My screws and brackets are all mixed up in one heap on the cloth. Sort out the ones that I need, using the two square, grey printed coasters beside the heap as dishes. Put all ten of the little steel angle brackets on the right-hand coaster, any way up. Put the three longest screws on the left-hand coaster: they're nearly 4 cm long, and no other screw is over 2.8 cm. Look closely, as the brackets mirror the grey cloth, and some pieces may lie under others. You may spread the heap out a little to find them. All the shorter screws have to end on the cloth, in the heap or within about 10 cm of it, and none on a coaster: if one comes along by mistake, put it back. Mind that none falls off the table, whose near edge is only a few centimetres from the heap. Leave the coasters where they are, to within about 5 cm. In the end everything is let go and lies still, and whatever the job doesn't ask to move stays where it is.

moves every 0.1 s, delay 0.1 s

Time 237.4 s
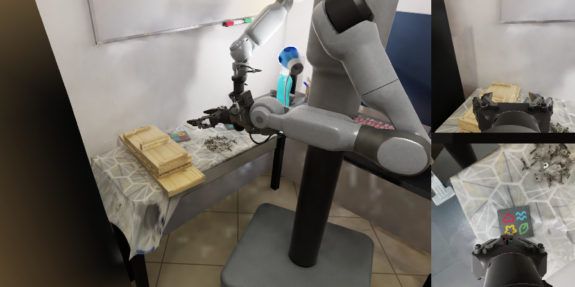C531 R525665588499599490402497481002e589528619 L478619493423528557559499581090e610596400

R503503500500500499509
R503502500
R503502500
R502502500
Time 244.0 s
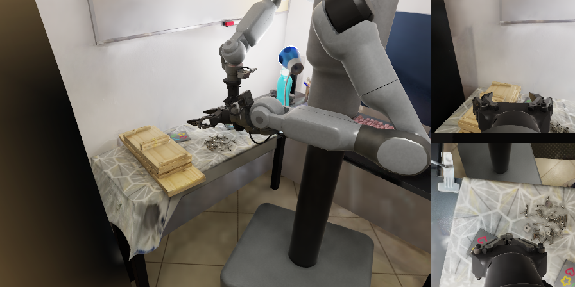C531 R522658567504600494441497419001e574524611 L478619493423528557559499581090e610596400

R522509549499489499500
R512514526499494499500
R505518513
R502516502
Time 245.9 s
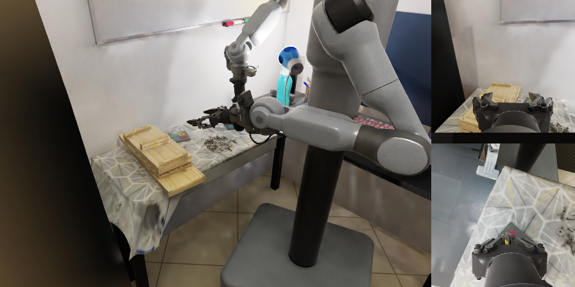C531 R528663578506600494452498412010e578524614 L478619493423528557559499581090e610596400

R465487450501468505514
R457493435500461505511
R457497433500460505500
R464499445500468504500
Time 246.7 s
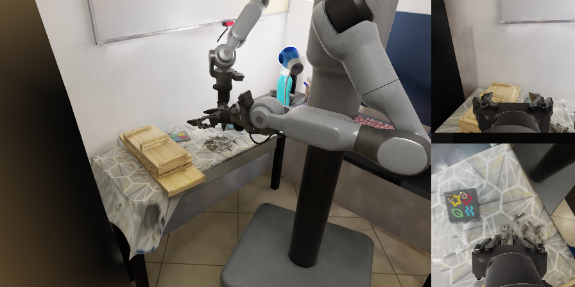C531 R508659545500600497522497402023e555522595 L478619493423528557559499581090e610596400

R498499502
R498498501
R498498501
hold
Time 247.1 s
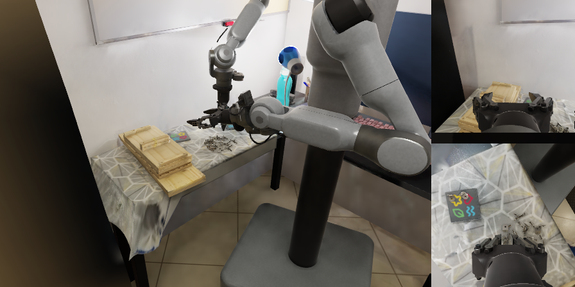C531 R507659546500600497522498402023e555522595 L478619493423528557559499581090e610596400

hold
hold
R503507501
R507513501
R510520501
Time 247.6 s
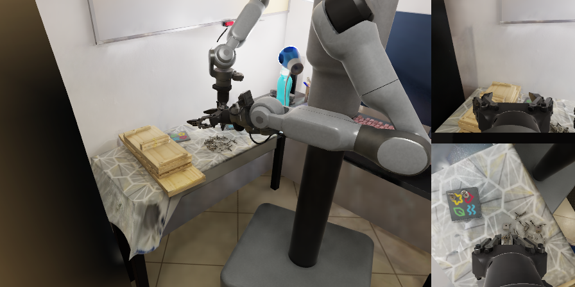C531 R507660546499600498522498402023e555522595 L478619493423528557559499581090e610596400

R509523500
R506519500e494509494
R503514499e494505493
R501508500
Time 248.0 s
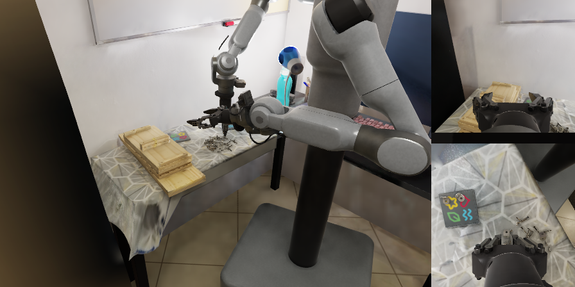C531 R509667546499600497521498402023e554526594 L478619493423528557559499581090e610596400

R501505499
R502503499500501499477
R501502499500501499477
R501502500500500500485
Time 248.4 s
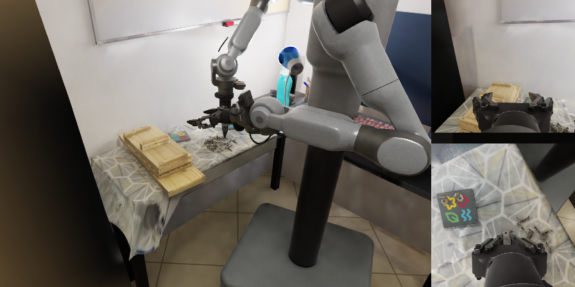C531 R509668546500600498521498402015e553526593 L478619493423528557559499581090e610596400

R501501499500499500486
R501501499500500500486
R502501499500500500486
R502501499
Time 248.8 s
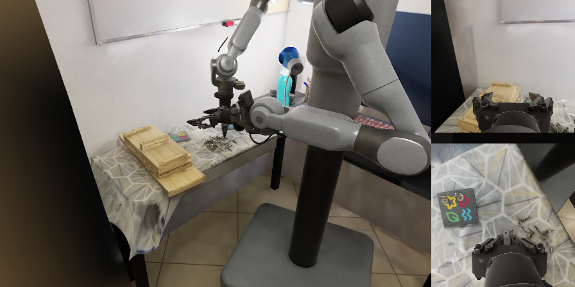C531 R509668546499600498521498402015e553526593 L478619493423528557559499581090e610596400

R502501499
R501501499
R502501499
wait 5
R501497500
R501493500
R499483500
R493474501
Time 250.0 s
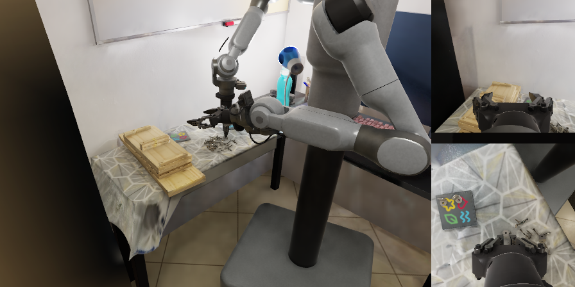C531 R511667546501600498521497402015e554525593 L478619493423528557559499581090e610596400

R487474501
R486479500
R489488501
R492493501e498492496
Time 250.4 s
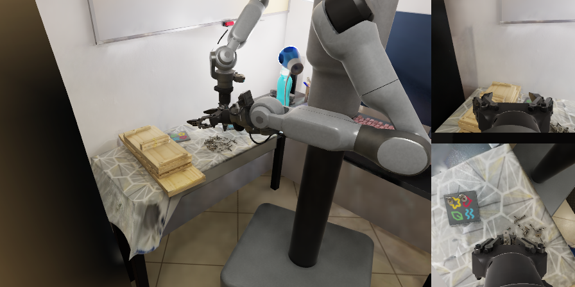C531 R509660545501600498521497402015e554521593 L478619493423528557559499581090e610596400

R495496501e498494496
R495496502
R495497502
R496497501
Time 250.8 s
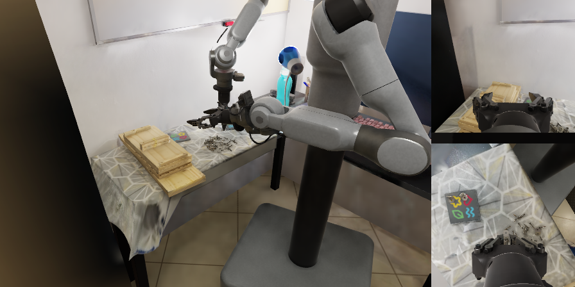C531 R508659545500600498521498402015e554520593 L478619493423528557559499581090e610596400

R497497501
R498498500
hold
hold
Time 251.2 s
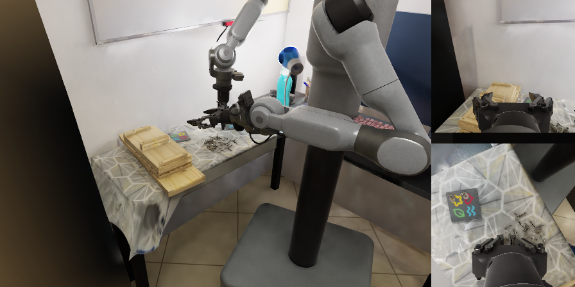C531 R507659546500600498521498402015e554519593 L478619493423528557559499581090e610596400

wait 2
R503500512500504500490
R507499524500509500490
R514498548500517501490
R519498562500524501490
R522499571501527501490e538489533
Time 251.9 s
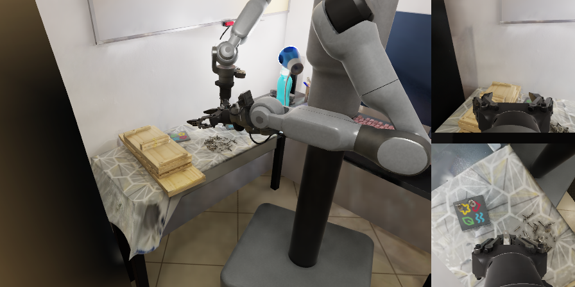C531 R510658557498600497505497400015e560517599 L478619493423528557559499581090e610596400

R522501570500527501490e537490529
R518507555500520501490
R513513542500515500490
R507517519500508500490
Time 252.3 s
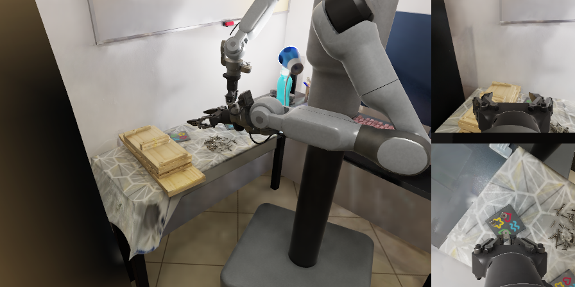C531 R516659581496600499474498404015e572515609 L478619493423528557559499581090e610596400

R505521508
R504518499
R503514500
R502508500500500499514
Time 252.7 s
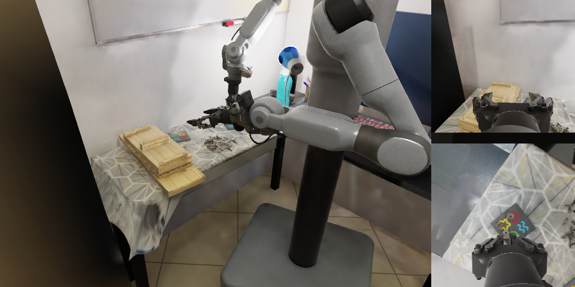C531 R517665584496600499469498405015e573519610 L478619493423528557559499581090e610596400

R502505500500500500509
R501503500500499500508
R502502500
R503502500
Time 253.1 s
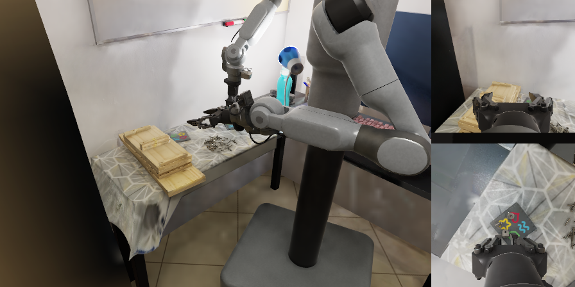C531 R517667584495600499469498405023e572520610 L478619493423528557559499581090e610596400

R503502500
R502502500
hold
hold
hold
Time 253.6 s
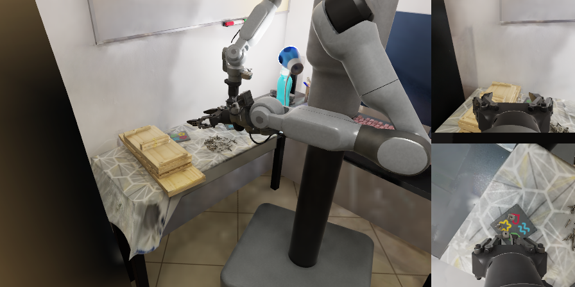C531 R518667584496600499470498405023e572520610 L478619493423528557559499581090e610596400

hold
R500494500
R500488500
R496481494500498501500
R492477489500495501500
R482482468500485503487
R470487451500477505487
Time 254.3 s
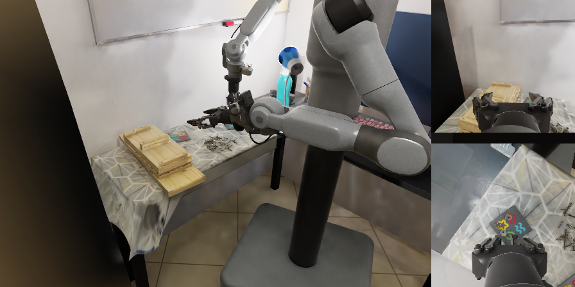C531 R517661581495600499475498403022e572517609 L478619493423528557559499581090e610596400

R465494430499470506490
R461497424499466507500
R464500424499466506500
R465500430499469505500e464505460
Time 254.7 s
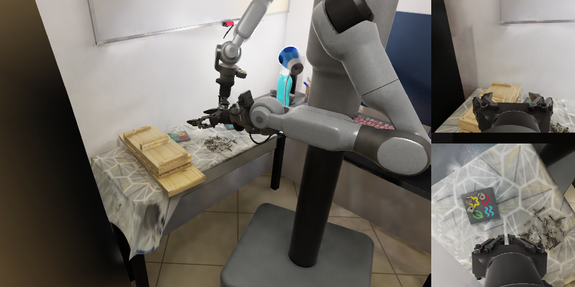C531 R504659557488599495517497402011e561516599 L478619493423528557559499581090e610596400

R473500446500477504500
R481499461500484503500
R491499480500492502500
R496499493
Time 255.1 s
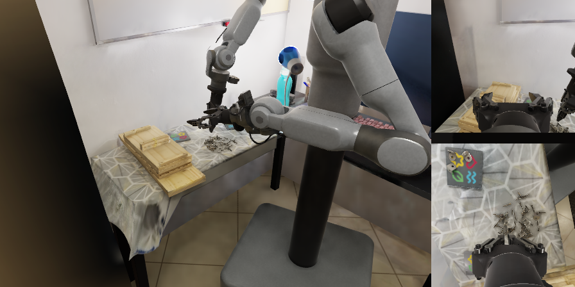C531 R495659537485598491546499411011e551518588 L478619493423528557559499581090e610596400

R499499498
R499499498
R499499498
hold
hold
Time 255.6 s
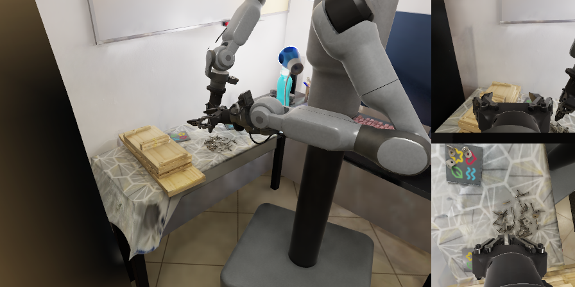C531 R494659537484598491546499411011e550518588 L478619493423528557559499581090e610596400

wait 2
R502506500
R504513501
R505519501
R503521503
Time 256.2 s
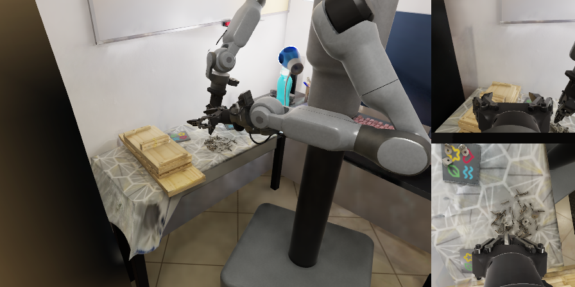C531 R495661536484598490546499411011e550520588 L478619493423528557559499581090e610596400

R501517502e501520504
R500513501e502518506
R499507500
R499504502
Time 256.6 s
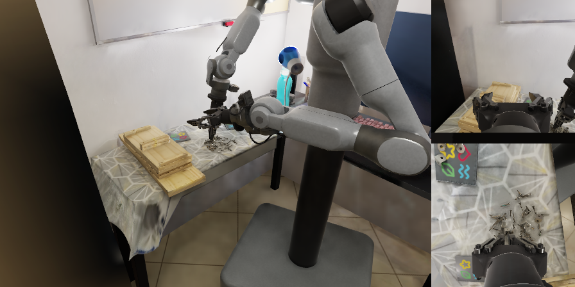C531 R495667536484598491547499411011e550526588 L478619493423528557559499581090e610596400

R499501502500500500490
R500501502500500500490
R500500502500500500495
R500500502
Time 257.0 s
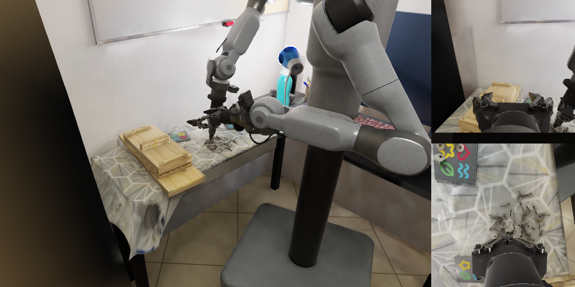C531 R495667537484598491547499411001e550526588 L478619493423528557559499581090e610596400

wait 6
R500497501
R501493501
R501484501
R500478500
R496478499
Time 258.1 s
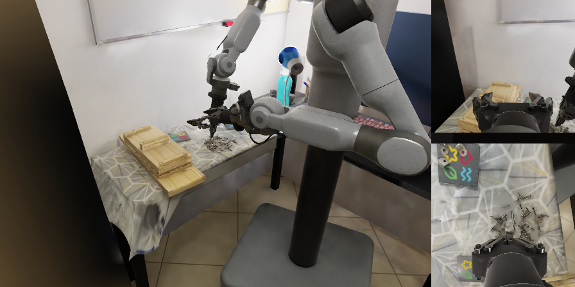C531 R496664537485598491546499411001e551524589 L478619493423528557559499581090e610596400

R494483498
R496490498
R498496498
R500499498
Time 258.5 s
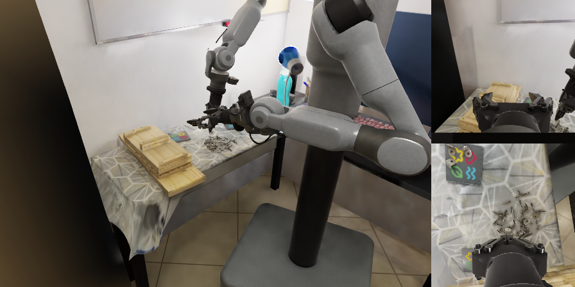C531 R494659537484598491546499411001e552520591 L478619493423528557559499581090e610596400

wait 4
R509499509500506499500
R518498520500512498500
R533497540500521498500
R545497555500528497500
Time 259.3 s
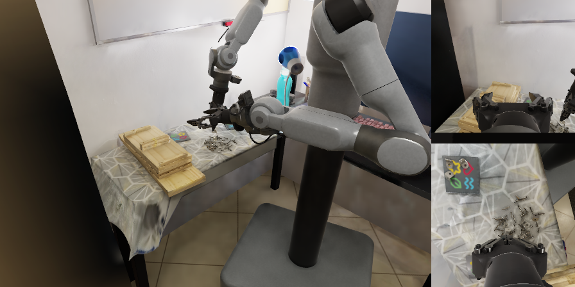C531 R499658542485599492535498406001e556519594 L478619493423528557559499581090e610596400

R555499564500532495500
R555499565500533496500
R546504554501527497500
R539509544500522497500e532500522
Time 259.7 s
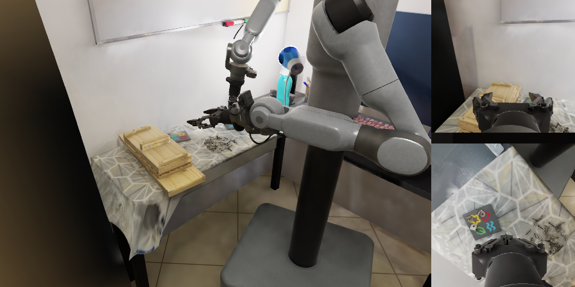C531 R517658564487599499494498400001e571517608 L478619493423528557559499581090e610596400

R522515524500512498500
R510519512500505499500
R502518502
R503515501
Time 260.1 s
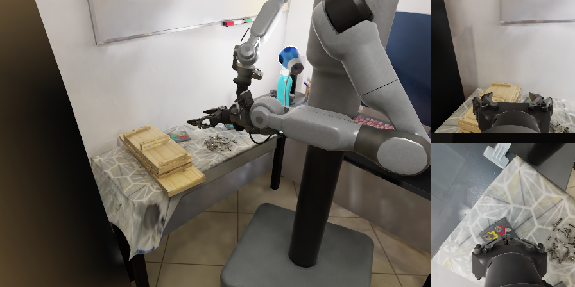C531 R524663573489599500478498402001e577519613 L478619493423528557559499581090e610596400

R502509501501500500514
R502505501500500500510
R501503501500500500508
R502502502
